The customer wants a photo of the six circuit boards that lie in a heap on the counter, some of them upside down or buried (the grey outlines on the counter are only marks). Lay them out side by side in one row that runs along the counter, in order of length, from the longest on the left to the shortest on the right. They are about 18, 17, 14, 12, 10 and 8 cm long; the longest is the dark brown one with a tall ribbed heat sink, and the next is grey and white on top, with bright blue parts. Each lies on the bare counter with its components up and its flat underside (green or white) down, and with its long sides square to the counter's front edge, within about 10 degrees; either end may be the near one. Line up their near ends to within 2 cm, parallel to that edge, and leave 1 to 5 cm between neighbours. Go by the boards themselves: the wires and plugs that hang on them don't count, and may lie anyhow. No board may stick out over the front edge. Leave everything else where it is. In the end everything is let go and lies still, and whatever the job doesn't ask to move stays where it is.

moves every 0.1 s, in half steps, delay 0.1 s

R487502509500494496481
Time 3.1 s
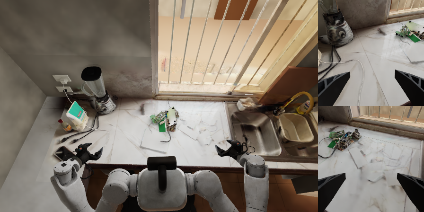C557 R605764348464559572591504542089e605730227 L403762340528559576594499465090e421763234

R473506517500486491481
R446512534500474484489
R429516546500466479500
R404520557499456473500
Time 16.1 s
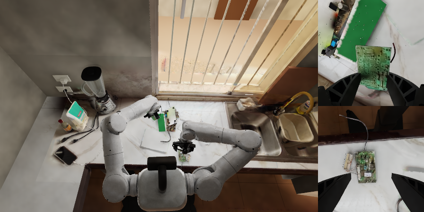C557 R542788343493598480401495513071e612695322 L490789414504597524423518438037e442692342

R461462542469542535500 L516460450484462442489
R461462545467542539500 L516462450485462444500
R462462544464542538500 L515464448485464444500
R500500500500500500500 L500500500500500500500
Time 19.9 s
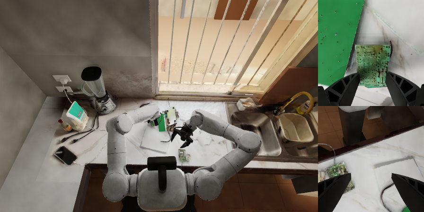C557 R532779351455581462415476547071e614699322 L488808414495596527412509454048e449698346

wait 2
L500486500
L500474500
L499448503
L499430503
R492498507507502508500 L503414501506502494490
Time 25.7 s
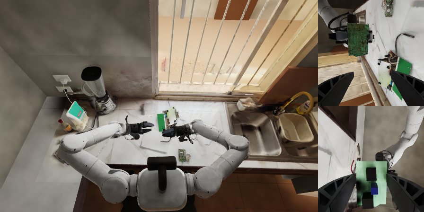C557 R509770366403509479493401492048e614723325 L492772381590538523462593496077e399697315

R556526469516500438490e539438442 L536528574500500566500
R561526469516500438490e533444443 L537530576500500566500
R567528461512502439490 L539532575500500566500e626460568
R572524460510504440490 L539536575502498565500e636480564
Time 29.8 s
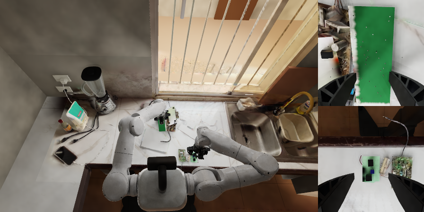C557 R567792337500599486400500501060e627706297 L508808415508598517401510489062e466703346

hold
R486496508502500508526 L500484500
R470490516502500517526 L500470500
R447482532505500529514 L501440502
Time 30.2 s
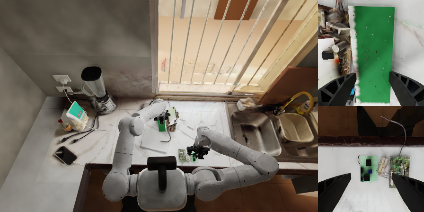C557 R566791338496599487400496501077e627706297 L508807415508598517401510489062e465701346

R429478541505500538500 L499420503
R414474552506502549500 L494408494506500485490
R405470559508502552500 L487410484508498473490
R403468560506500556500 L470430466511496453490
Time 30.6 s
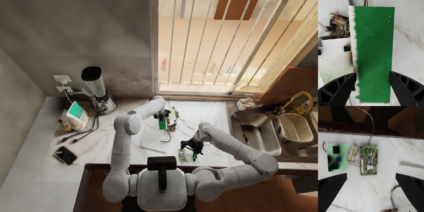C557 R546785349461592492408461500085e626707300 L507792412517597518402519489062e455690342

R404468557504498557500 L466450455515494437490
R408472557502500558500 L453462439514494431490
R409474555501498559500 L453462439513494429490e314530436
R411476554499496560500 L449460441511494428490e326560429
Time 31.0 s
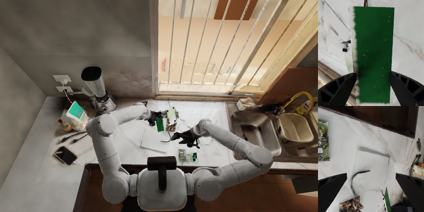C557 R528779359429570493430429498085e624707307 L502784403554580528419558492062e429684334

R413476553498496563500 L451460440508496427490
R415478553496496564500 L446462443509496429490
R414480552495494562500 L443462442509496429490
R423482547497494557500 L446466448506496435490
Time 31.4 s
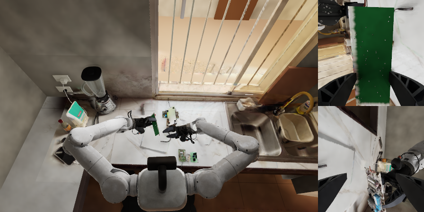C557 R508772371404524489476403497085e614714324 L492773390588534534465594499062e401698319

R431486540496494550500 L451472452505496443490
R449490532497496536500 L463480466504498457490
R462494523498498526500 L472490474501498470490
R482496512501500513500 L487494489501498486490
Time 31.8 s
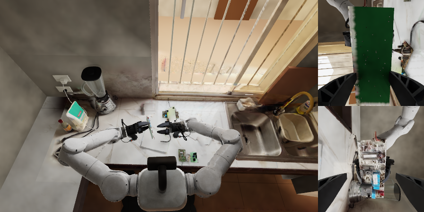C557 R498769376401498485503400499085e604723335 L485768383593504535495600502062e394708312

R493502504 L495502498
R499498503 Le504494507
hold
hold
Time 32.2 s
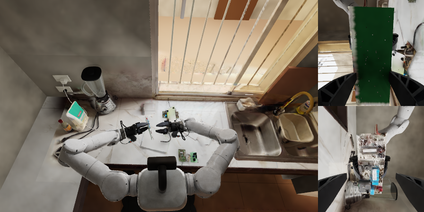C557 R496769377401494485506400499085e602725337 L484768381593501536498600501062e393709312

L499496503
hold
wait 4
R478498498500502500500
R459496495497504499500
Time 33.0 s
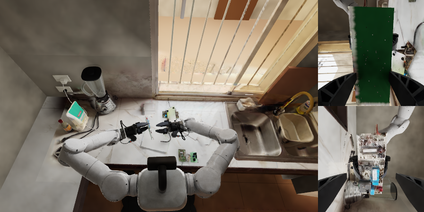C557 R495769378401495487506400499085e601725338 L484768382593501536498600502062e393709312

R446492489
R444494490
R452494492
R461496492
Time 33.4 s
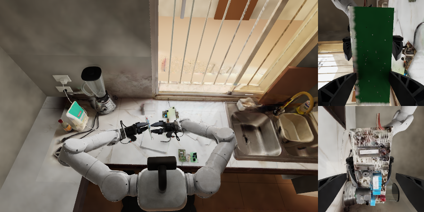C557 R486768376401495487506400500085e598725340 L484768382593501536498600502062e393709312

R479500495500500500460
R492500498500500500460
R499500498500500500460
R500500500500500500471
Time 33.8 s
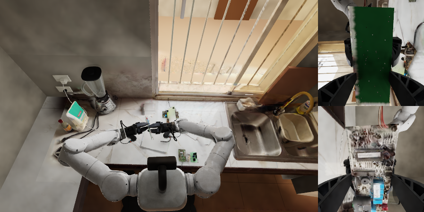C557 R482768376401495487505400500061e596726341 L484768382593501536498600502062e393709312

R499500498500500500471
R499500498500500500471
L500500500500500500521
L499500498500500500521
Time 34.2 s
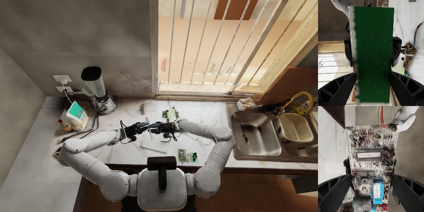C557 R482768376401495487505400500061e596726341 L484768382593501536498600502064e393709312

L479500491500500500518
L458500482e491490480
R523502504 L425496480e480490459
R544504505 L405492477
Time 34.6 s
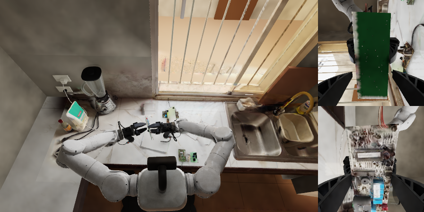C557 R483768375401494487506400500061e598724340 L477768378594501535499600501082e391708307

R534514495504504477490 L397482491
R509522484509508458490 L400474500
R486516467513508449490 L421474507
R477524458513508440490 L441482505
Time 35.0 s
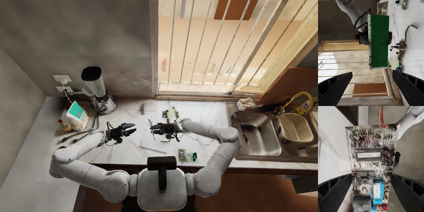C557 R487772374402516491484401495061e602718337 L460764377594501535499600501082e387708298

R471520452514506438490 L471492502
R471520452514506438490 L489498501
R470522450511508437490
R470524450511508437490
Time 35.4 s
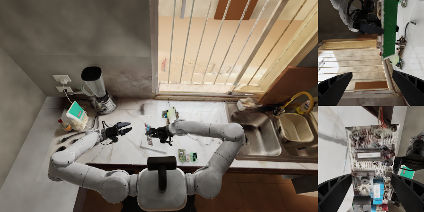C557 R482780366423564504436423491061e596702339 L455762377593501536499600502082e386708296

R468522454511506437490e393436538
R467522457509508438490e369442536
R466520459509510438490
R468520463508510436490
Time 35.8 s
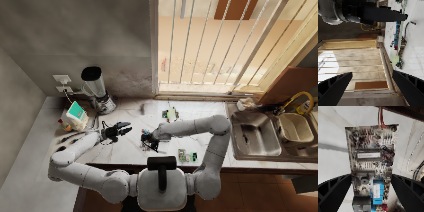C557 R478785358456589512410456494061e576691344 L455762377593501536498600502082e386708296

R467530465508508441490
R467542470507508446490
R478566480504506466490
R484582491502502483490
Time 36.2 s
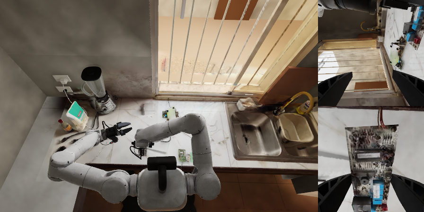C557 R472794351497598518400496500061e544689345 L455763377593501536498600502082e386708295

R499578498502502492490
R499564498e482550512
R501546502e496544514
R502534499
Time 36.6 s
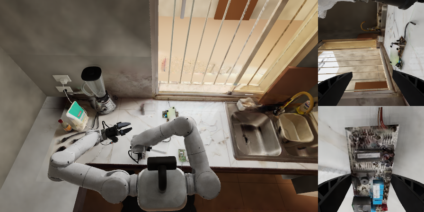C557 R472806351500598520400500501061e536696345 L455763377593501536498600502082e386708295

R501514502499500498514
R501504502500500500514
R499500503500500500512
hold
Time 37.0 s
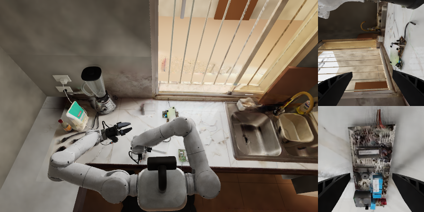C557 R472809351500598519400500501074e535700346 L455763377593501536498600502082e386708295

Re505508504
Re505508504
hold
hold
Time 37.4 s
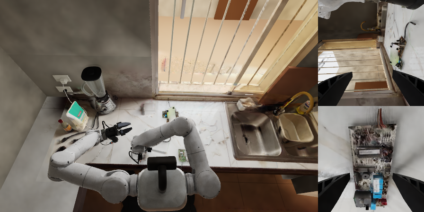C557 R472809351501598519400501501074e536700347 L455763377593501536498600502082e386708295

hold
R500472500
R502446499
R509416511
R518402524499498498500
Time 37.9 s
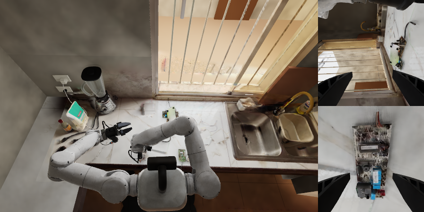C557 R473800352501598519400501501074e540695346 L455763377593501536498600502082e386708295

R543424565499498494513
R565456594500496491513
R583476614500498488508
R583480614501498486500
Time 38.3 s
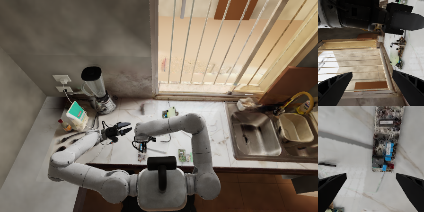C557 R484788367506598517400507497087e549689346 L455763377593501536498600502082e386708295

R584484616500500484500
R585486613499498485500e530514509
R588490614499498482500e521518509
R589494611499500482500
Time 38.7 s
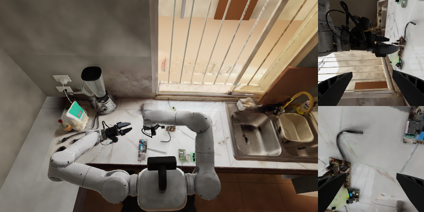C557 R501785390517597517402518493087e554691347 L455763377593501536498600502082e386708295

R588498609498498480500
R590500610497498479500
R581508602498498480500
R572516590499498482500
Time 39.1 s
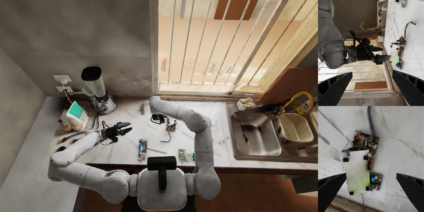C557 R516785409528595515405529490087e554696349 L455763377593501536498600502082e386708295

R548532554500500488500e472536506
R527546524e482528505
R512532505
R507512501
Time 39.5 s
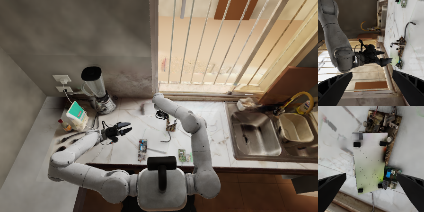C557 R524792418533593515407535490087e550702350 L455763377593501536498600502082e386708295

hold
hold
R506514499496500500500
R510528497491502505500
R514542501491502505500
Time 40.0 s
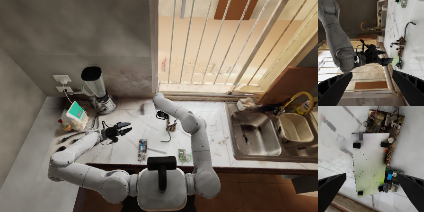C557 R524793418533594514407534490087e550704351 L455763377593501536498600502082e386708295

R517546506
R518546508
R516542507
R511526503
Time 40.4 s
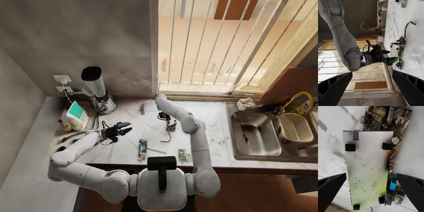C557 R527801420531595511406532489087e550710352 L455763377593501536498600502082e386708295

R504510500
hold
hold
R503504501
R504506500
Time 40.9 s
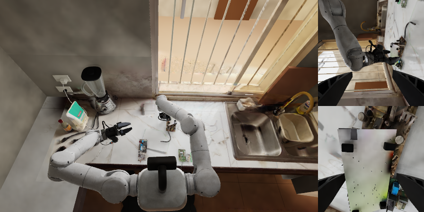C557 R528804420531594511406532490087e550712352 L455763377593501536498600502082e386708295

R504508500
R503508501
R504508503
R504506503
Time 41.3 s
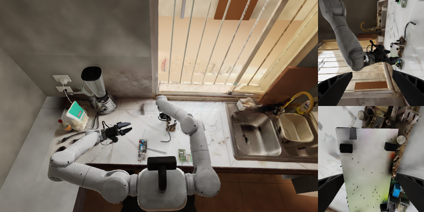C557 R528805420531594511406532489087e550713352 L455763377593501536498600502082e386708295

R503506501
R503508501
R503508501
R504508500
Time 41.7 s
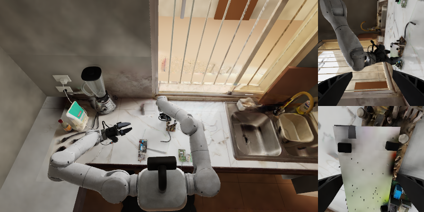C557 R529806420531594511406532490087e549714352 L455763377593501536498600502082e386708295

R503506501
R503508501
R503504501
hold
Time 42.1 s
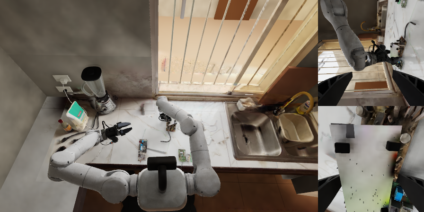C557 R529807421531594511406532490087e549714352 L455763377593501536498600502082e386708295

R500500500
hold
hold
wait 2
R502502499500500500460
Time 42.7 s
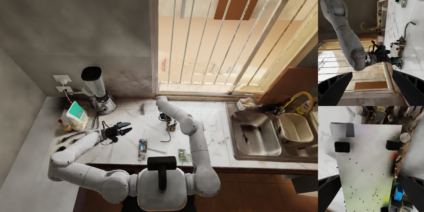C557 R529807421531594511406532489087e549715352 L455763377593501536498600502082e386708295

R500502500500500500460
R499502498500500500469
R499502498500500500471
R499502498500500500471
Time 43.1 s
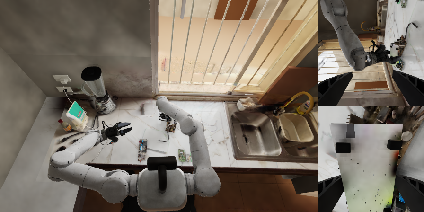C557 R529807421532594511406533489073e549714352 L455763377593501536498600502082e386708295

R500502500500500500471
hold
R502488499
R504474498
R503446494
R501426493
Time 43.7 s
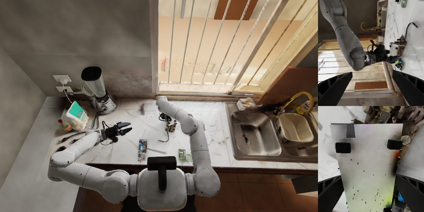C557 R529803419532594510406533489073e552710352 L455763377593501536498600502082e386708295

R487416484501500511490
R479416475501500522490
R464438463502500545490
R448462455501498564490
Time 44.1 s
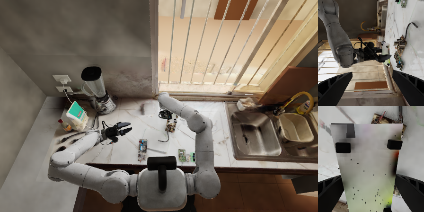C557 R524789414515598511402516489073e564699349 L455763377593501536498600502082e386708295

R447474449497498570490
R446474452498498572490
R444474453498498572490
R446474452496498571490
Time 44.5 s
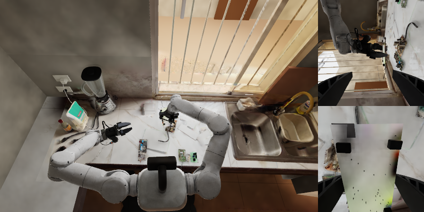C557 R513785405470595509405472487073e584698344 L455763377593501536498600502082e386708295

R447474454496498571490
R446474456496500571490
R448474455493498570490 L517508498500506504508
R449474457493498570490 L532516496501510511508
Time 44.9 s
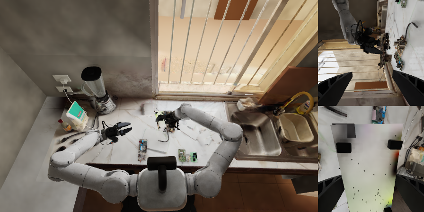C557 R501780395427568505432428487073e601710338 L455763377593501536498600502083e387708296

R449474462493498570490 L557528491501516515500
R448476460491496571490 L574536489502520517500
R454478466492496564490 L581534485502524512500
R458482469492496557490 L580530483502526508500
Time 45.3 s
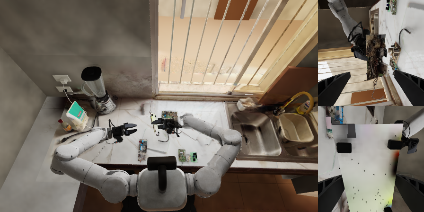C557 R489775385402518499482402492073e604726335 L468769376597511523488599506089e391706305

R465482478495498544490e477562504 L563524486501520506500
R473490485497498531490e479550503 L547518490499516503500
R487490498500500516490 L522508495500508500500
R496496502 L508504498
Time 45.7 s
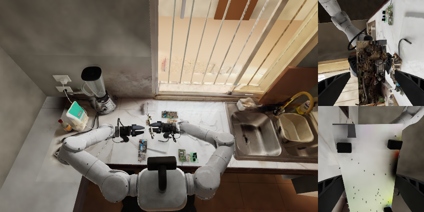C557 R484773381400495497505400495073e600736336 L477772374598513513486599508089e395705313

R500494504
R500494504
R500494504
R500494504
R500496504
hold
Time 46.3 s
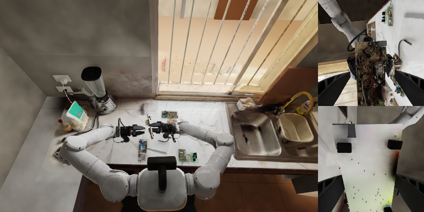C557 R483772381400494497506400495073e600737336 L478772374598513513486599508089e396706315

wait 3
L505504502503502489500
L510506501505504477500
L516518500504506466500
L521522500506506458500
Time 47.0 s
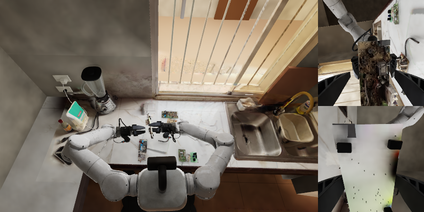C557 R483772381400494497506400494073e600736336 L479771375599500511499599512089e398710318

L539520497502506474500
L555514497496504493500
L549494503
L539492501
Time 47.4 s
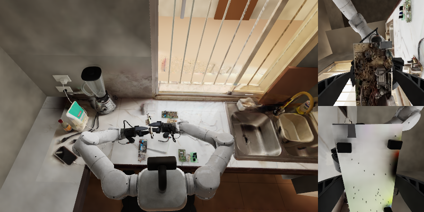C557 R483772381400494497506400494073e600736336 L486773375598484509514598514089e404718327

L522496502500500500460e516490516
L510496501502500499460e515490515
L503498501500502500466
L503498501500502500469
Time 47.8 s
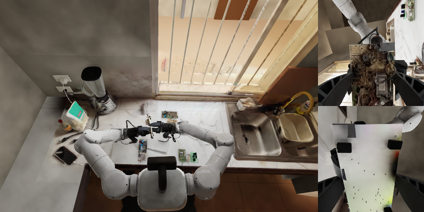C557 R483772381400494497506400494073e600736336 L490773375598484509515598514074e406717329

L502496499500500500469
L502496499500500500469
hold
hold
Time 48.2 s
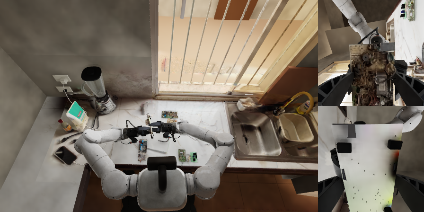C557 R483772381400494497506400494073e600736336 L490772375598484509514598514074e406717329

hold
R502502499500500500518
R502502499500500500518
R530504500500500500515
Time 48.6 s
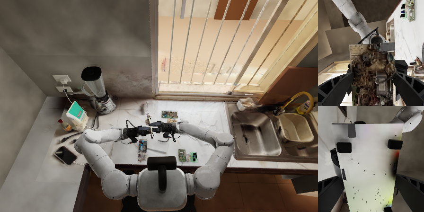C557 R483772381400494497506400494088e601736335 L490772375598484509515598513074e406717329

R556506501
R578514509497504486500 L474504498
R587520516496506472500 L452508497501500502490
R574520526495508453500 L443520488497498527490
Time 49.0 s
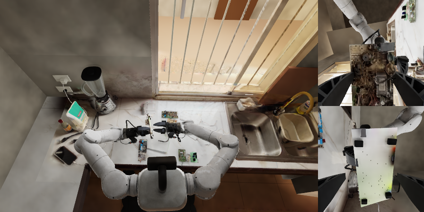C557 R497774383400503499497400495089e606731332 L486772374598484508515598514074e405714327

R556526531492510436500 L446522477494500547490
R546516530495510432500 L449506473495500557490
R548520529494508430500 L453504473494500565490
R548522529492508431500 L455498472495502566490
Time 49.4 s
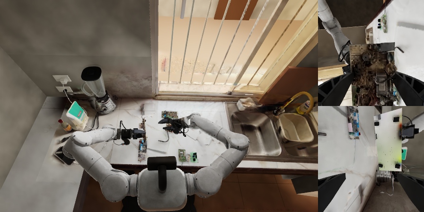C557 R508781390414551505449414504089e610719330 L476780367596526506473596506074e400700318

R545522528492508431500 L456498474497502565490
R542524527492508431500 L457500471497502565490
R543524529494506430500 L456504465495502566490
R544524530491506430500 L452508463495502569490
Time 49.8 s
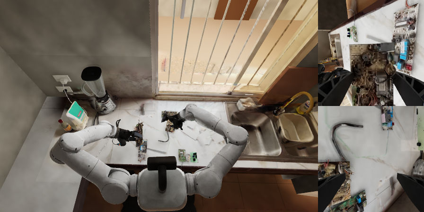C557 R517786395445583505418445512089e603708335 L468782361577564503436577503074e402681308

R544524530491506430500 L447512458495504569490e573406478
R539530529493506438500 L444516453493504570490e581418485
R534536525493506447500 L443518449495502569490
R519546514496504468500 L444528448495504566490
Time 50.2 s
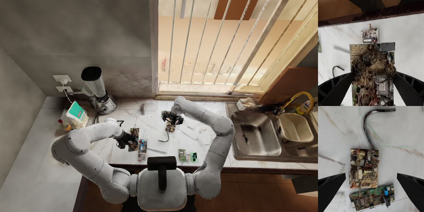C557 R527792401494600500402494519089e585700345 L456786351532595498405532500074e419663306

R504552507499500489500 L444538448494504563490
R504534500 L462564464494502542490
R504512498 L479586475495502523490
L492584482494500510490e489554572
